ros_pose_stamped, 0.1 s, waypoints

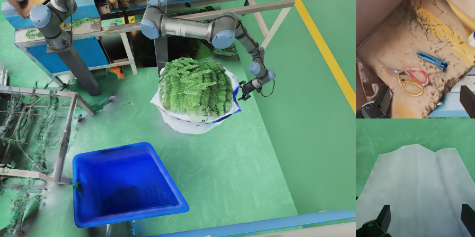R -436 -853 -426, 1 57 -82, -100 2 0, 88. L 373 391 329, 45 -2 -89, -1 -100 2, 87. Camera -1094 -219 1014, 35 -9 -93, -20 -98 2
right_pose: {position: {x: -0.4359, y: -0.8533, z: -0.4256}, orientation: {x: -0.667, y: 0.682, z: 0.210, w: 0.216}}
right_gripper: {position: 0.0876}
left_pose: {position: {x: 0.3734, y: 0.3910, z: 0.3286}, orientation: {x: 0.972, y: -0.003, z: 0.233, w: 0.012}}
left_gripper: {position: 0.0871}

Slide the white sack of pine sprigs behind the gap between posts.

right_pose: {position: {x: -0.4361, y: -0.8525, z: -0.4237}, orientation: {x: -0.667, y: 0.682, z: 0.210, w: 0.215}}
